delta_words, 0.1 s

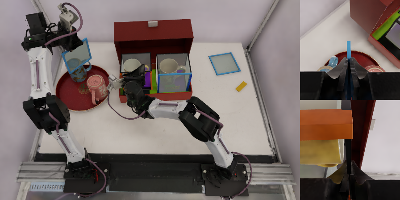R -49 759 597, -4 1 100, -2 -100 1, 2. L -315 668 671, 55 47 69, 76 7 -65, 6. Camera 981, -1 87 49, 100 1 0

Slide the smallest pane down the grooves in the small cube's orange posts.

R left 15 down 28 away 12 tipnear 2 ccw 2 close 2 L close 6
